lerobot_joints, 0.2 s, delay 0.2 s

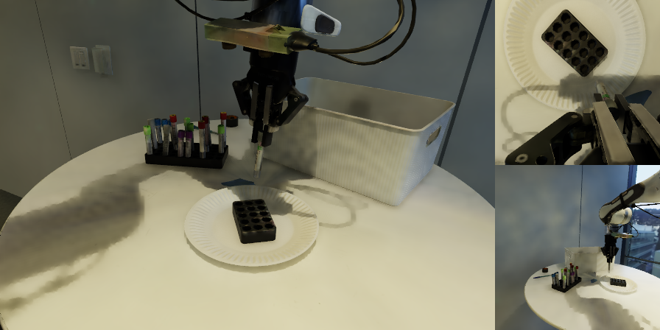R joints -8 -9 -14 -121 -1 107 -8, 447 -176 141, -9 7 -99, 24 97 5, 17. Camera -57 -355 346, 83 34 -44, 39 -92 3
{"j1.pos": -7.8, "j2.pos": -9.5, "j3.pos": -13.6, "j4.pos": -121.1, "j5.pos": -0.8, "j6.pos": 107.0, "j7.pos": -7.7, "grip.pos": 19}

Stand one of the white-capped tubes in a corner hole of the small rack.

{"j1.pos": -8.9, "j2.pos": -13.0, "j3.pos": -14.8, "j4.pos": -126.5, "j5.pos": -1.6, "j6.pos": 111.2, "j7.pos": -10.1, "grip.pos": 0}
